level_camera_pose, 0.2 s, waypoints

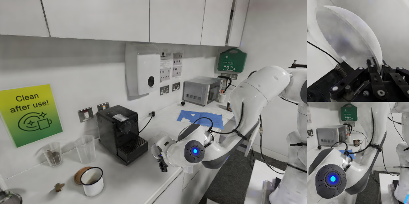R 34 542 569, -29 71 64, -7 65 -75, 11. Camera 602, 0 36 93, 100 0 0
R508636392471571564493565425011

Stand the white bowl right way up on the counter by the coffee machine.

R508637391458566562480560422000
